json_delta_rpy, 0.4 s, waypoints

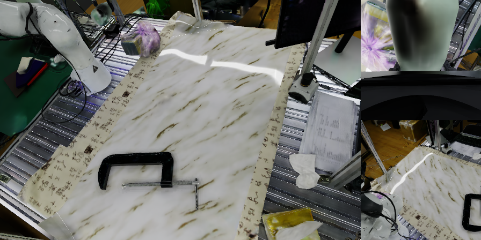R 276 21 233, -2 6 -100, -35 94 6, 59. Camera -424 -864 772, 40 39 -83, 44 -88 -20

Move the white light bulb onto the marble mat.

{"arm": {"position": {"x": 13.0, "y": -172.1, "z": -9.5}, "rotation": {"roll": 2.4, "pitch": 1.3, "yaw": -5.4}, "grip": 0.67}}
